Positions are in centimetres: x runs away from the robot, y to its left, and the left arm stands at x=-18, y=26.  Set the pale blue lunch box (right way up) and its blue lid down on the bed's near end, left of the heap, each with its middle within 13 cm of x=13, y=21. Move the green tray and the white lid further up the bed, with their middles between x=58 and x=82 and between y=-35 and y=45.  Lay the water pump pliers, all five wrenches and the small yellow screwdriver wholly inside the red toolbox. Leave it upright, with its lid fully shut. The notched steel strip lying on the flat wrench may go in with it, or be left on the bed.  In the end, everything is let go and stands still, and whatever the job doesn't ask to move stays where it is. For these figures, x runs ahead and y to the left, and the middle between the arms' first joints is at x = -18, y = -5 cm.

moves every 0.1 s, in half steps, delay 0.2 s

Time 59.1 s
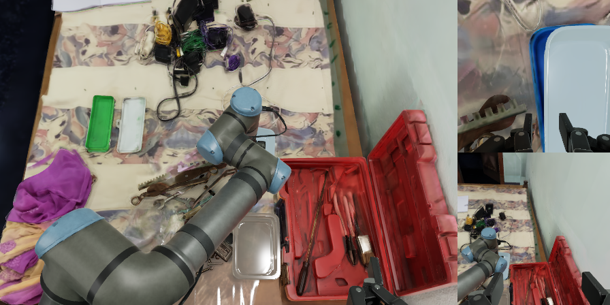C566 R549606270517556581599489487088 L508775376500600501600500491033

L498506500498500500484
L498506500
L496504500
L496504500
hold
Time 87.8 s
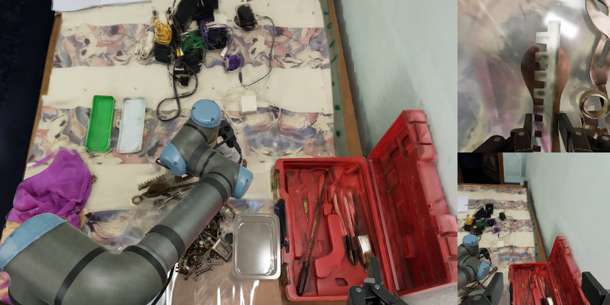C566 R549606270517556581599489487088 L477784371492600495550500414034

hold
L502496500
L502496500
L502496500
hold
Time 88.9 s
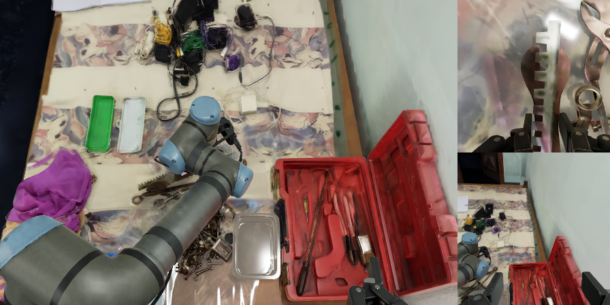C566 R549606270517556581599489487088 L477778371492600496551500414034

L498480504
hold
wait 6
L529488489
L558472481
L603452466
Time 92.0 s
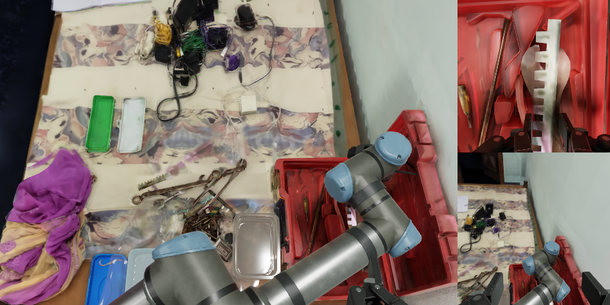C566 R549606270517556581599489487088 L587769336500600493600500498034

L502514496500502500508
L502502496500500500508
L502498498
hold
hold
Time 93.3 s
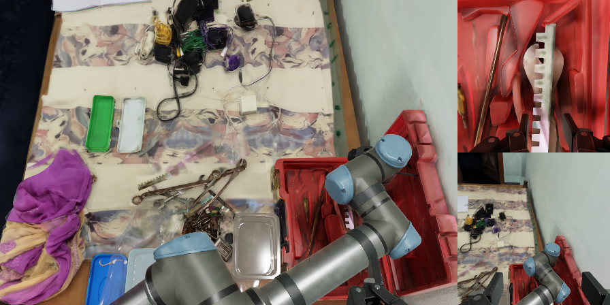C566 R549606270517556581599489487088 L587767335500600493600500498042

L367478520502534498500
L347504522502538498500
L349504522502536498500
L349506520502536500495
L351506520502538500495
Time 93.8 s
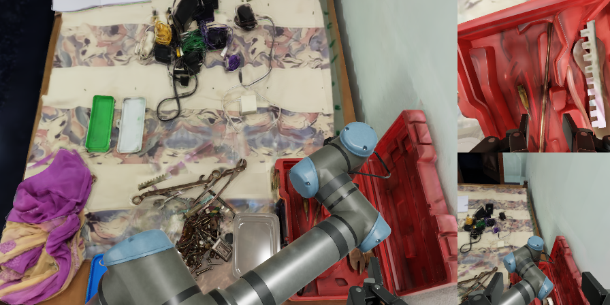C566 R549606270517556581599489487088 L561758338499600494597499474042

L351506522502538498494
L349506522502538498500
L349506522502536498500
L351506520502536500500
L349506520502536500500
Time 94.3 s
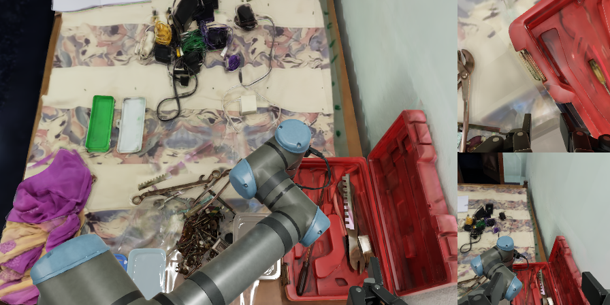C566 R549606270517556581599489487088 L527760343499600495584499446036

L351506520502538500500
L349508520502538498495
L351508520502538498495
L349508520502536498493
L349506520502536500500
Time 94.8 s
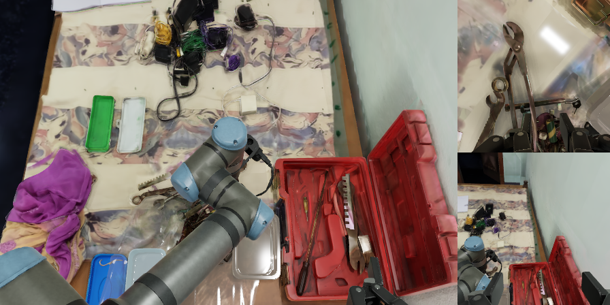C566 R549606270517556581599489487088 L493762347499600497564499424033

L349506520502536500500
L351508520502538498500
L371506516502532498500
L391506514502528498500
L440502507502514500500
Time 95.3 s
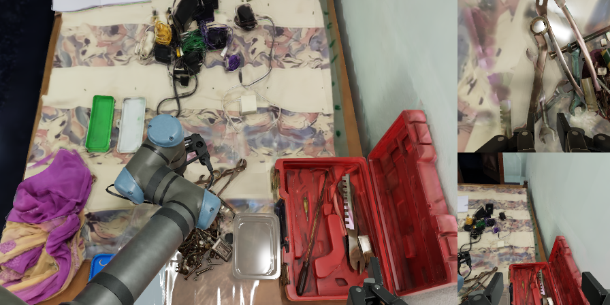C566 R549606270517556581599489487088 L459763351500600499539499408029

L474502504
hold
hold
hold
L506534499500504500500
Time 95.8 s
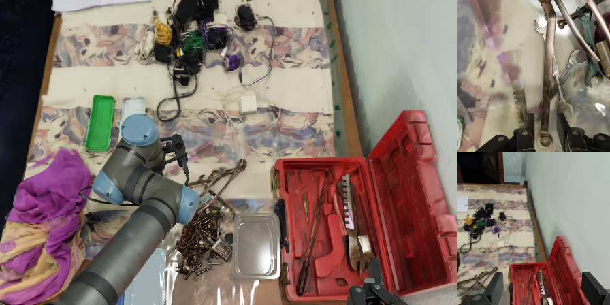C566 R549606270517556581599489487088 L449763352500600500531500405029

L512568501498510500500
L514594499498510500500
L510592499498508500500
L504568498
L502546500
L500520500
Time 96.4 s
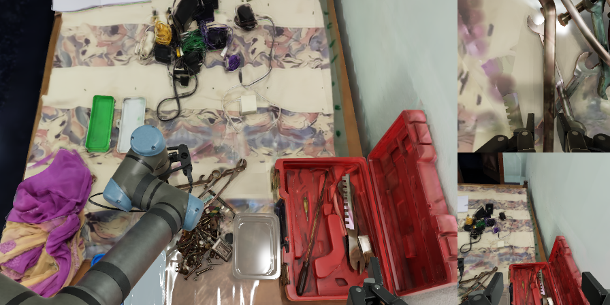C566 R549606270517556581599489487088 L451778353500600500526500403029

L500512498
L500502498500500500472
L500502498500500500472
L500500500500500500474
L500500500500500500485
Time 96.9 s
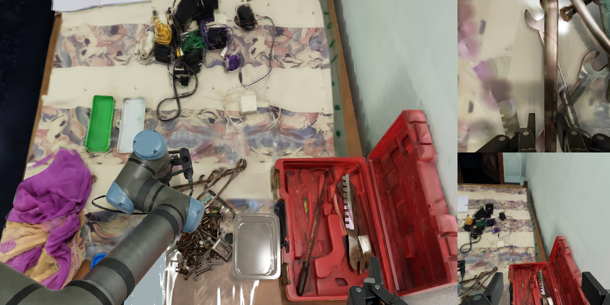C566 R549606270517556581599489487088 L451782352500600500525500403021

L500500500500500500485
L500500500500500500485
L500478500
L500456500
L500436502
L502436502
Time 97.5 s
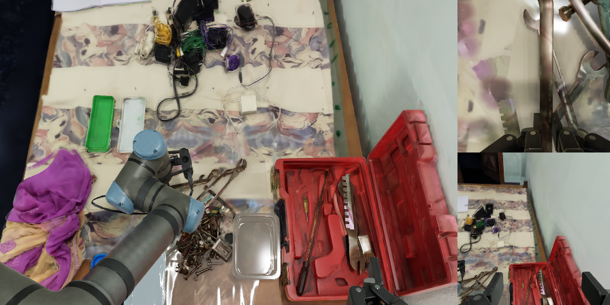C566 R549606270517556581599489487088 L451781352500600499525499403015

L502458502
L502482502
hold
hold
L528482493
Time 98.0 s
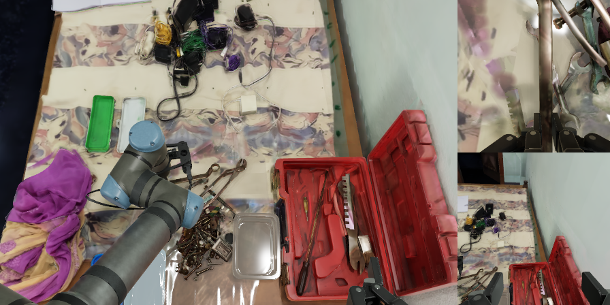C566 R549606270517556581599489487088 L451772352500600499525499403015

L555468487
L594448475500498500490
L612442472500496500490
L629444466500486500490
L631454464500478502490
L635468462498464502490
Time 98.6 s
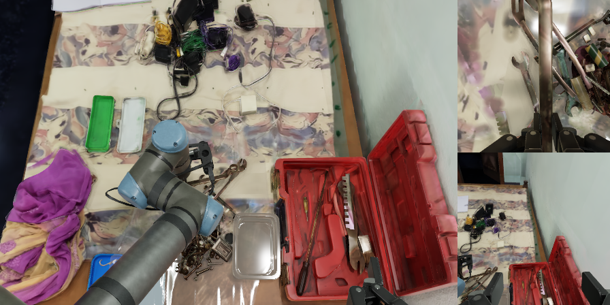C566 R549606270517556581599489487088 L465764348500600499526499403015

L635476464498458502490
L637492463498446502490
L637498461498442502490
L637502461498438502490
L639502461496440502490
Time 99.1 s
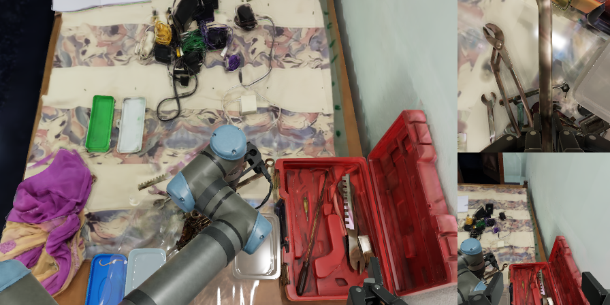C566 R549606270517556581599489487088 L499757339499600498556499417015

L637502461496440502490
L639502461496438502490
L637502461498438502490
L639504461498438502490
L623526465498446502490
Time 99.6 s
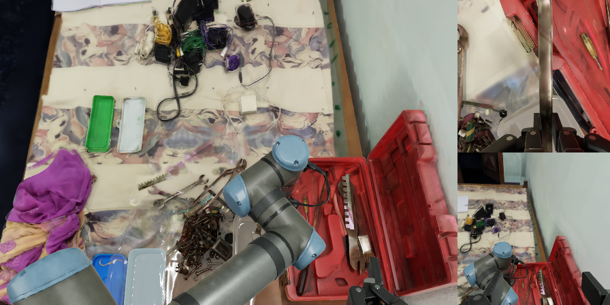C566 R549606270517556581599489487088 L531757330498600495589499454015

L610546470496452502490
L568572480498470502490
L541578490498482500490
L512568497
L504552500
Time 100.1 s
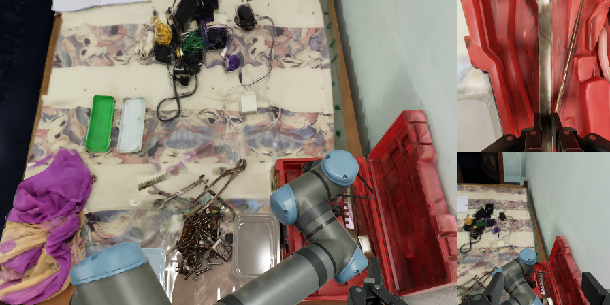C566 R549606270517556581599489487088 L554763324499600493599500488015

L498526498500500500514
L498512500500500502508
L500502500500500502508
hold
hold
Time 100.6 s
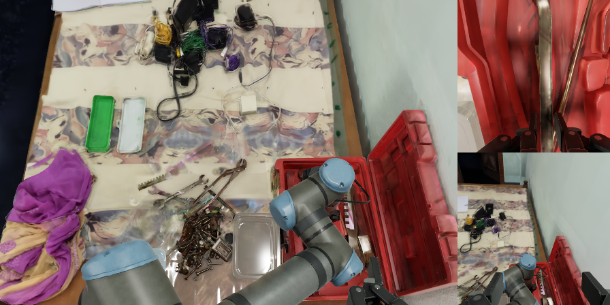C566 R549606270517556581599489487088 L556773323499600493600500491024

hold
hold
hold
L498468500
L498434500
L467410515502508498500
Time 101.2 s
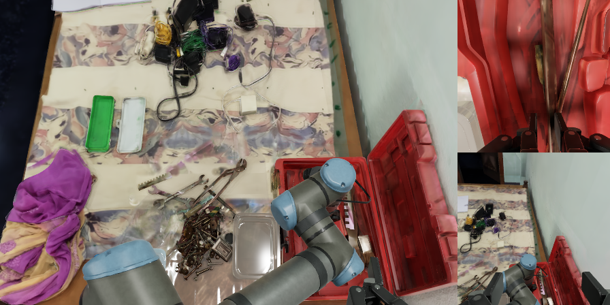C566 R549606270517556581599489487088 L556773323498600493600501491023

L438412528502514498500
L394452546504524498510
L374486554504526498510
L359510559504530498516
L359508559504530498507
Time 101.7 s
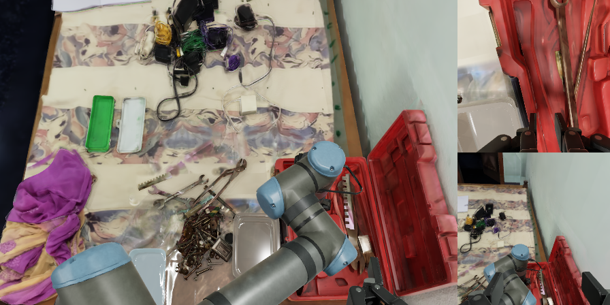C566 R549606270517556581599489487088 L543759328499600494598500481028

L361510559504532500513
L359512561506530497506
L361512559504530498512
L361512559504530498506
L380508551504526500510
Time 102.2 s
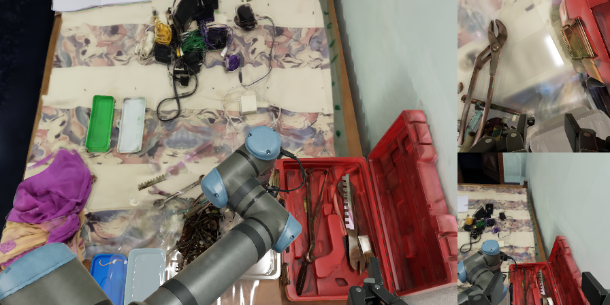C566 R549606270517556581599489487088 L511763342499600497590500457046

L398506543504522500500
L444502523502512500500
L475498510
hold
hold
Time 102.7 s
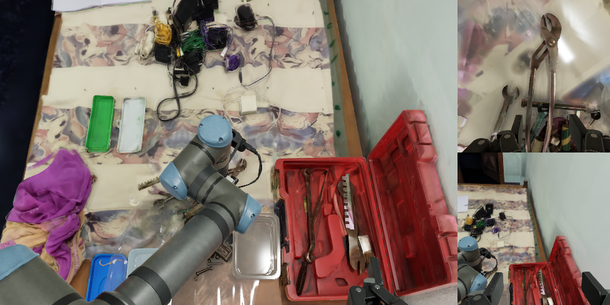C566 R549606270517556581599489487088 L489765351499600500582500442056

hold
hold
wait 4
L511518515500504498500
L523536530500508498500
L534566543500510500500
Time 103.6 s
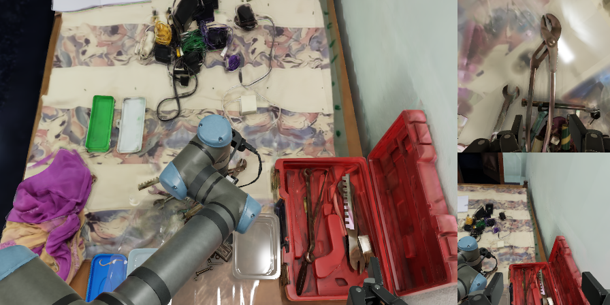C566 R549606270517556581599489487088 L489765351499600500582500442056

L536580547500512500500
L525580532500508500500
L516570517
L504548502
L502536500
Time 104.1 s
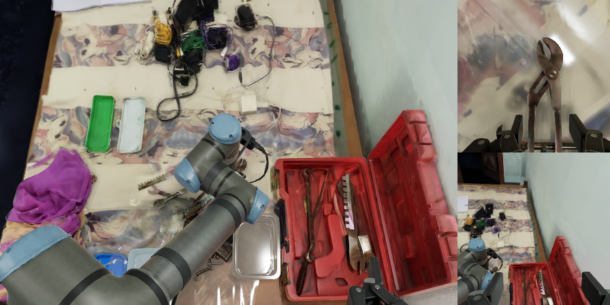C566 R549606270517556581599489487088 L495778360500600500577500437056

L500518498
L500512498
L500506498500502502460
L500506498500502502460
L500504498500500500460
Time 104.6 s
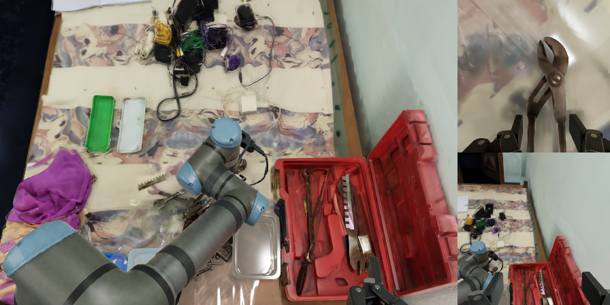C566 R549606270517556581599489487088 L496783360500600500577500437055

L502504498498500500460
L500504498498500500460
L500500500
L500500500500500500514
hold
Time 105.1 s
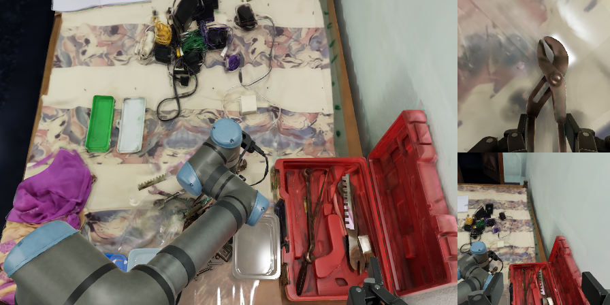C566 R549606270517556581599489487088 L496783360500600500577500436045

hold
L500508500500500500494
L500508500500500500486
L500508500500500500487
hold
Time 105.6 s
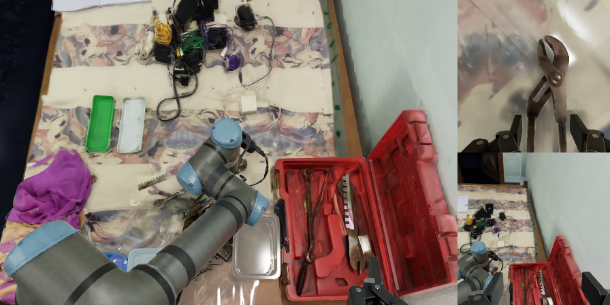C566 R549606270517556581599489487088 L496784360500600500577500436051

hold
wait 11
L500498500500500500460
L500498502500500500460
L500498500500500500460
hold
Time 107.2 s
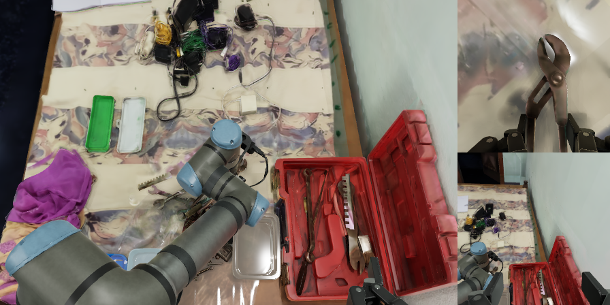C566 R549606270517556581599489487088 L496785360500600500577500436045

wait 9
L500498502500496500490
L500496502500492500490
L500494500500490500490
L500494502502490500490
L500492502502488500490
L502490502502488500490
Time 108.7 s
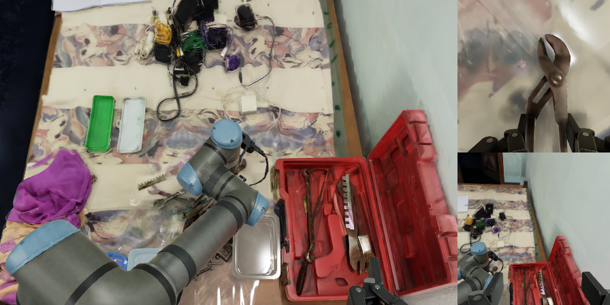C566 R549606270517556581599489487088 L496785360500600500580500440045

L502472502500492498490
L504452502
L504432502
L502426502
L500450502
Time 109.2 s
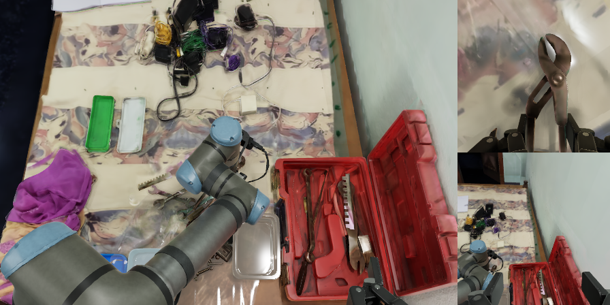C566 R549606270517556581599489487088 L496781360500600500583500445045

L502474504
L502494502
L502494502
L500496502
L500496502
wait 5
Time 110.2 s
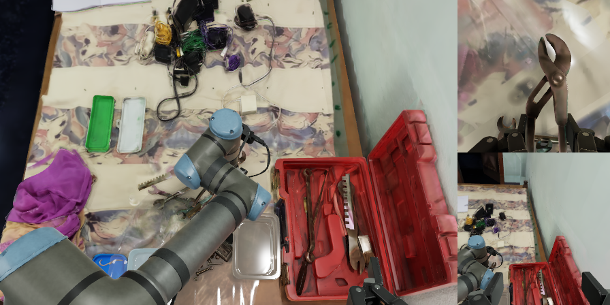C566 R549606270517556581599489487088 L496772360500600500584500445044

L526478494
L549456487
L590436476500494500490
L612432470500488502490
L633444464500478502490
L637460463500472502490
L641486461498462500490
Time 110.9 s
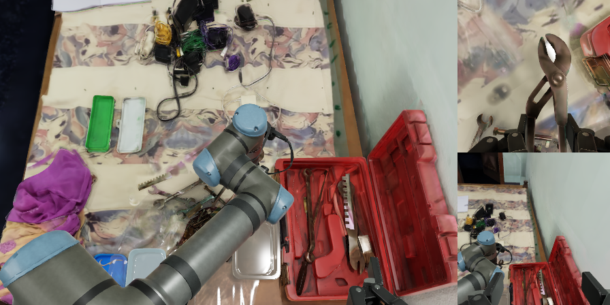C566 R549606270517556581599489487088 L512760356500600501586500449044

L643496461498456500490
L643508459498452500490
L645506461500452500490
L627532464500458500490
L612554470498464502490
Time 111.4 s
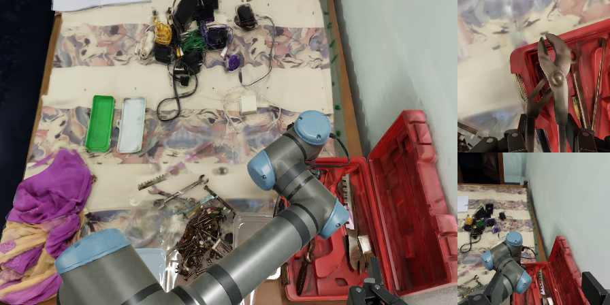C566 R549606270517556581599489487088 L545756348500600501598500480044

L568582478498478502490
L539590486498488502490
L509578493
L506560495
L502530496500500500514
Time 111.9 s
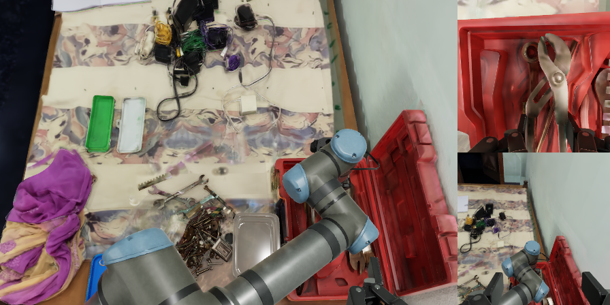C566 R549606270517556581599489487088 L563767343500600500600500500044

L500518496500500500508
L500508496500500500508
hold
L500504498
L500502498
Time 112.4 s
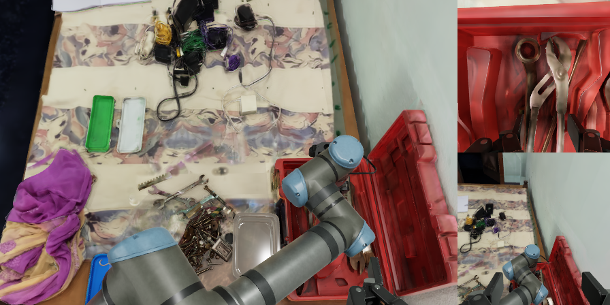C566 R549606270517556581599489487088 L563774343500600500600500501052

hold
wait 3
L500470498
L500438498
L474408502500508500500
L448406505500514500500
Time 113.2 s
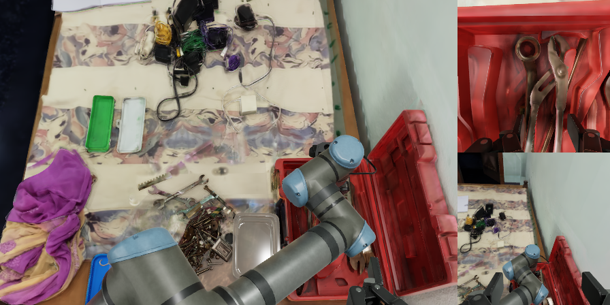C566 R549606270517556581599489487088 L563772343500600500600500501052

L400442507500526500495
L374480507500532500495
L354506509500538500492
L356506511500540500500
L356510511502540500493
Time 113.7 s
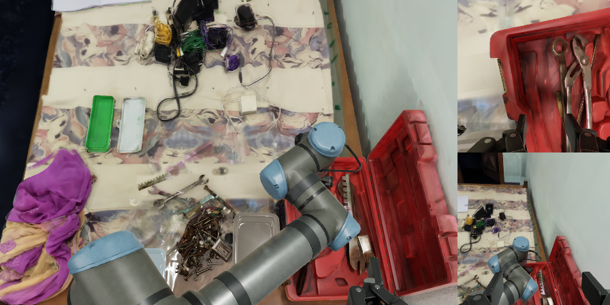C566 R549606270517556581599489487088 L545759343499600500599500484047

L356510509502540500500
L354510509500538500493
L354510509500538500500
L354510509500538500494
L356510509500538500500
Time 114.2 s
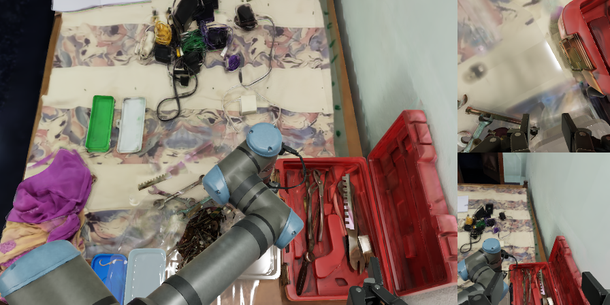C566 R549606270517556581599489487088 L512762345499600500589501454039

L356510509500538500493
L356512509500538498500
L354512507500540498493
L354512509500538500500
L378510507502532500495
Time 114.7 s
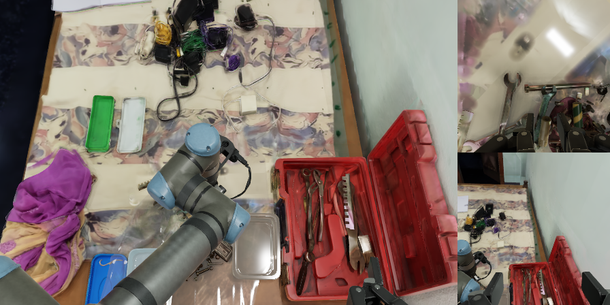C566 R549606270517556581599489487088 L479765346500600500570500429030

L396508507502526500500
L444504503500516500500
L474500502500506500500
hold
hold
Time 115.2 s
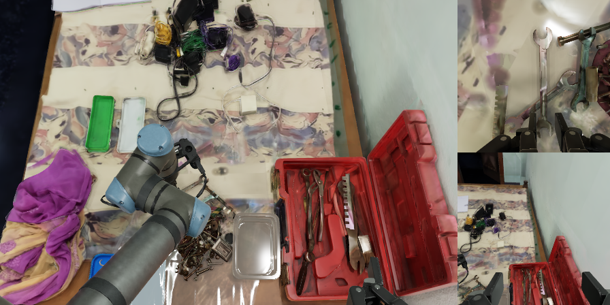C566 R549606270517556581599489487088 L457767348500600500553500415024

hold
hold
L515514511
L532530519
L545556528
L547570526500498500500
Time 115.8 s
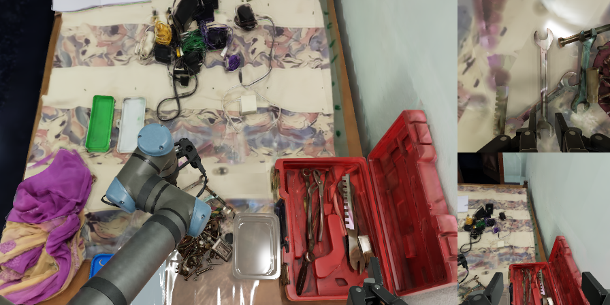C566 R549606270517556581599489487088 L458768349500600500554500416024

L532570519
L519560508
L504540504
L502532498
L500516498
